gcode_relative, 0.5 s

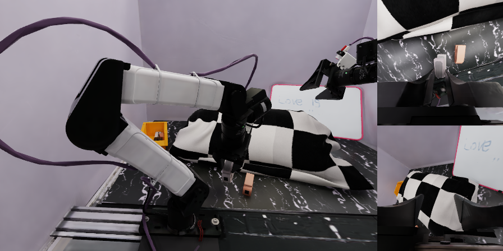R 403 -175 272, 88 35 -31, 21 -89 -40, 86. L 126 181 98, 53 -13 -84, -38 -92 -10, 27. Camera -330 279 406, 93 5 -37, 5 -100 1

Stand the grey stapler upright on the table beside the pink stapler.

T2 G91 G1 X0.6 Y0.3 Z-25.6 A5.5 B2.8 C0.4 S0.0
